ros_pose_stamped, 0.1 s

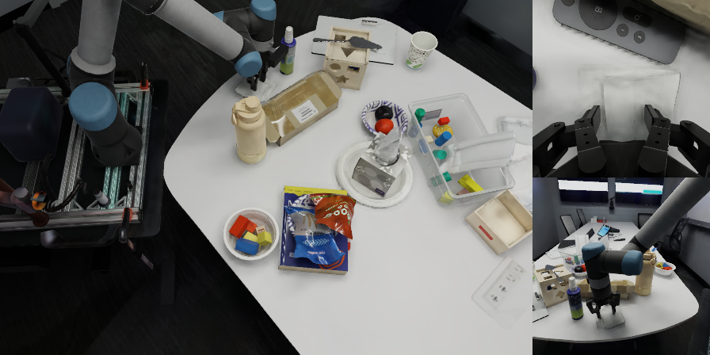R 451 250 28, -8 -11 -99, -56 -81 13, 51. Camera 421 -687 1116, 3 46 -89, 100 -6 0
pose: {position: {x: 0.4512, y: 0.2504, z: 0.0282}, orientation: {x: 0.952, y: -0.298, z: -0.021, w: 0.063}}
gripper: {position: 0.0509}

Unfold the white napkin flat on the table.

pose: {position: {x: 0.4499, y: 0.2502, z: 0.0241}, orientation: {x: 0.952, y: -0.299, z: -0.021, w: 0.064}}
gripper: {position: 0.0511}
